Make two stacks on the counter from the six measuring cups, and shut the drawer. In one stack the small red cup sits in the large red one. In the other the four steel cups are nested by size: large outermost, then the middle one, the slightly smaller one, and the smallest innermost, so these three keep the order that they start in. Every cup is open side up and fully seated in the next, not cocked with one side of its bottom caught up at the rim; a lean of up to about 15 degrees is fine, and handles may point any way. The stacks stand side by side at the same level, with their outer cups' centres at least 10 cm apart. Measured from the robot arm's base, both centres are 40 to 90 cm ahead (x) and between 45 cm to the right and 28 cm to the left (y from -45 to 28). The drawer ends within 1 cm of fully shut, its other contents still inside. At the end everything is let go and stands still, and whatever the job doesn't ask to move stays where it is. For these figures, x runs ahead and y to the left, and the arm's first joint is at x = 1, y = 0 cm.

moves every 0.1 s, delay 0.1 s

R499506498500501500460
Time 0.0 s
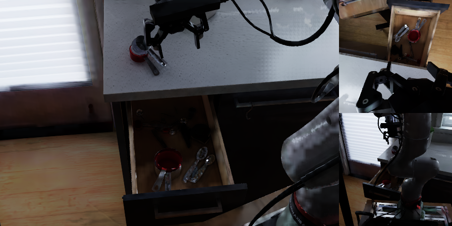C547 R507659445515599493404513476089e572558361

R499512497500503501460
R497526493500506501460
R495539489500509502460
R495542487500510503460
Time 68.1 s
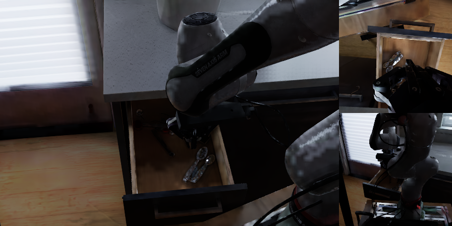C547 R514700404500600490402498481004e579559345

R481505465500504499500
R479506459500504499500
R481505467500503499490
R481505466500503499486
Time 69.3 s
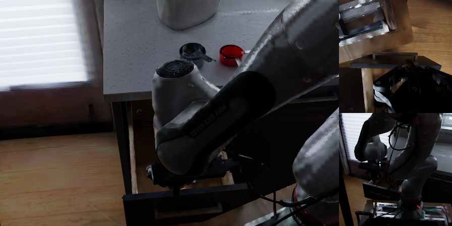C547 R504707374501599489401500487008e578560344

R477528468497503499491
R478531471497503499486
R480540476496503499490
R482546482496502499500
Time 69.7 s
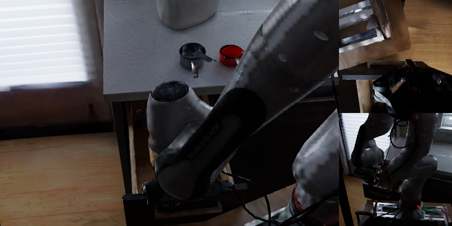C547 R501713368501600490401500488004e571560349

R483542485495502499500
R484540484494502499500
R483537485493503500496
R482531494494503500514
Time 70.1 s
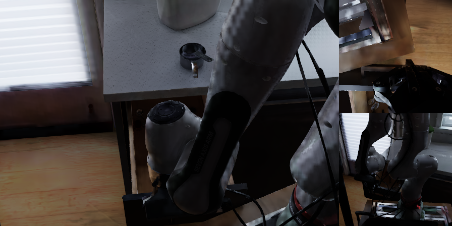C547 R501724367502600491401501487003e557562364

R482527500495503500500
R482518509496502500500
R482511515497502500491
R482506523500501501486
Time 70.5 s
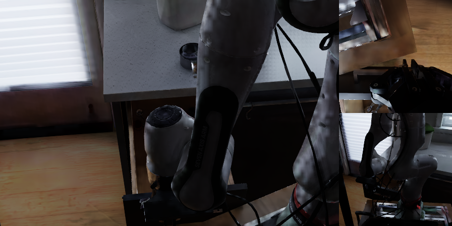C547 R500731369502599487401501489016e549566375

R482503531502500501489
R484502543505500501500
R483502550506501501500
R483501553507501501500
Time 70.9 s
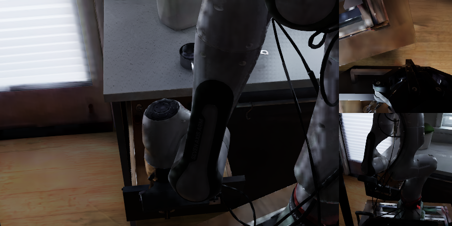C547 R499732377502599490401500488004e548567377

R484501539506502501496
R484501540506502501514
R484502541507502501500
R483502547508501501500
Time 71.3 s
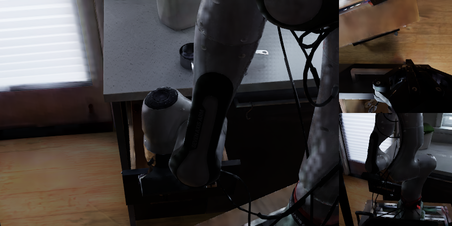C547 R497731389501600496401500488008e547567378

R486504541507502501490
R486504545507502501486
R485504549508502501490
R483504554509501501500
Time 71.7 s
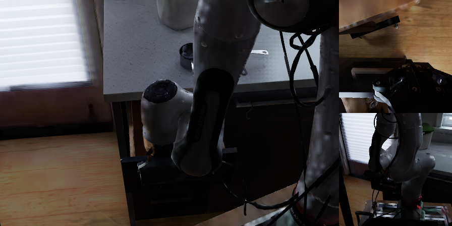C547 R496731400500600503401500488004e546568379

R483504546507501501500
R483504549508501501500
R483504552509501501496
R483504557510501501514
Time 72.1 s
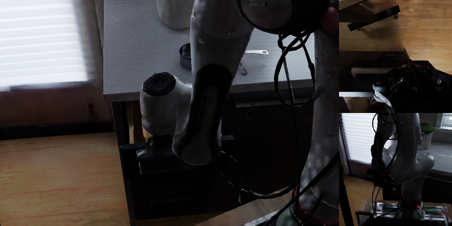C547 R495731411499600509401500488003e544569380

R484504549508501501500
R484504552509501501500
R487505555509501500491
R488506559510501500486
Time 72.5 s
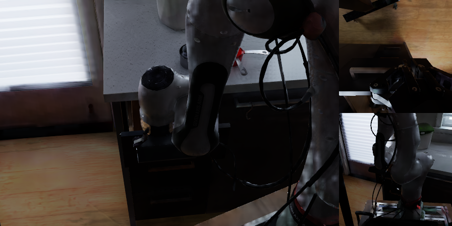C547 R492731423497599516401499488016e541571381

R488506551509501500489
R485505554509501501500
R485505556510501501500
R485505558510500501500
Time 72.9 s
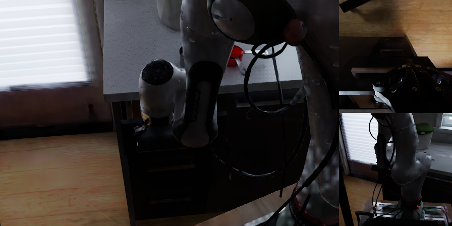C547 R492731434497597523401500489004e537574381

R485505557510500500496
R485505556508500500514
R486505551506500500500e486518519
R488504547505500500500
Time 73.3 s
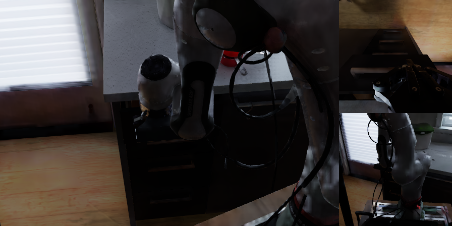C547 R490731446496596529401499490008e532577383

R490504538503500500491
R490504533502500499486
R491505529502499499489
R495505524
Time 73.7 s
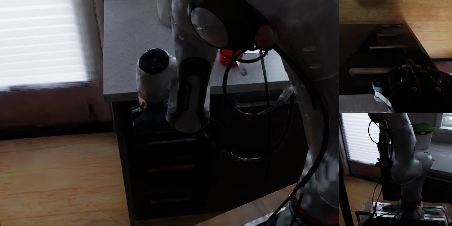C547 R488731454495595531400498491004e532579386

R496505523
R496505522
R496505522
R496505523
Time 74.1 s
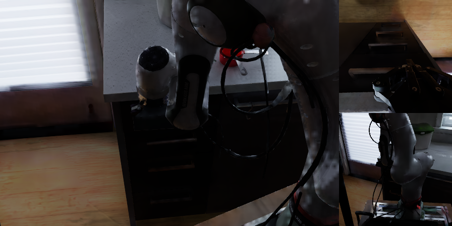C547 R488731457495595532400498490004e532580388

R496505524
R496505523
R496505520501499497496
R496505518501500497514
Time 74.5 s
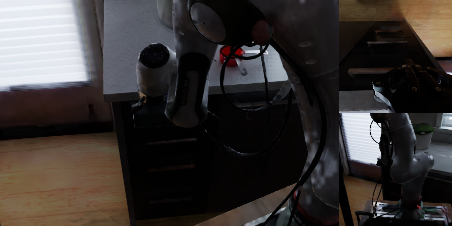C547 R487731459494595532401497490003e532581390

R497505518501500497500
R498504518501500497500
R496503517501500498491
R495503517501500498486
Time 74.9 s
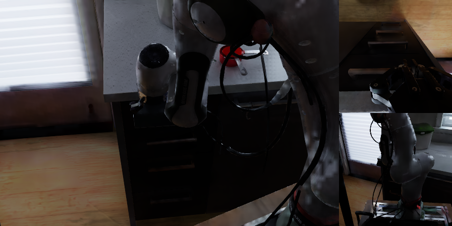C547 R488731459495595531401498490016e532581390

R497502517502500498489
R501502517502500497500
R501502517
R501501517
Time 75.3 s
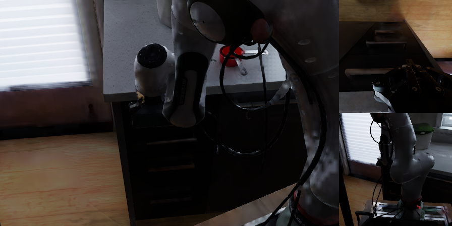C547 R486732459495595531401498489004e532581390

R502501511
R503500504
R504497489
R505494475
R506493466500501498496
R506476455497501499540
R507459451494502499540
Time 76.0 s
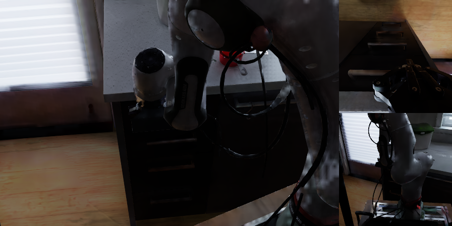C547 R486731454496595532401500488004e532579386

R509442459492502499540
R509430465490502499540
R510438475491500499540
R512451481493499498540
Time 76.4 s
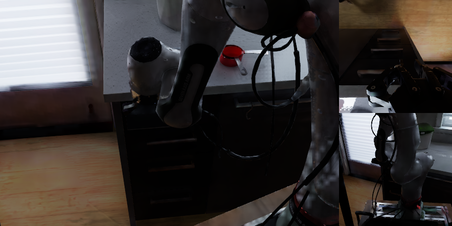C547 R485718445496597526401499490039e544570382

R512472486495499498540
R510489488496500498534
R508498490497500498525
R506502493498500498515
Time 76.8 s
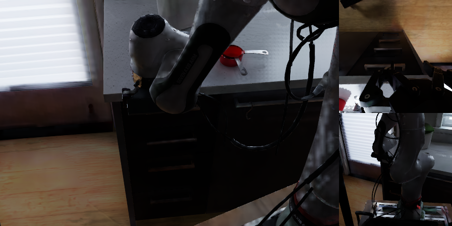C547 R487708442496597522401498490079e555564378

R505502494499500498505
R505501495
R504500496
R503499498
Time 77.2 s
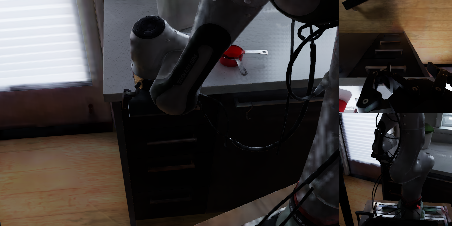C547 R488708441497598521401499490089e555564378

R501498499
hold
hold
hold
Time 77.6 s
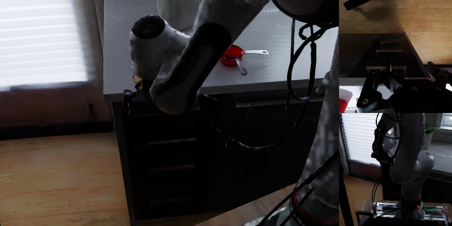C547 R488708441498598521401500490089e555564378

hold
hold
hold
hold
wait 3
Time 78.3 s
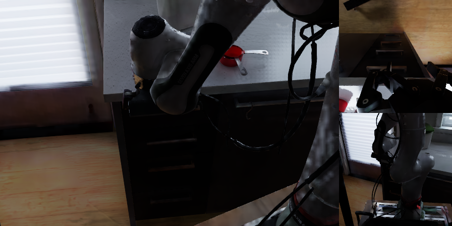C547 R488708440498598521401500489089e556564378

hold
hold
hold
hold
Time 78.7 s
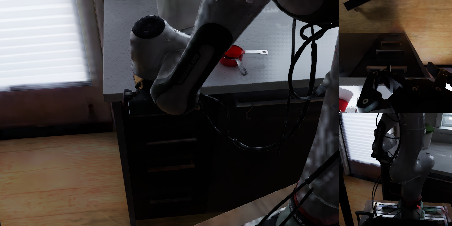C547 R488708440498598521401500490089e556564378

hold
hold
hold
hold
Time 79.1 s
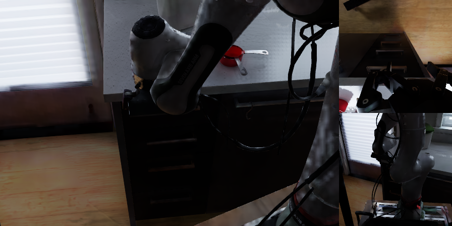C547 R488708440498598521401500490089e556564378

done
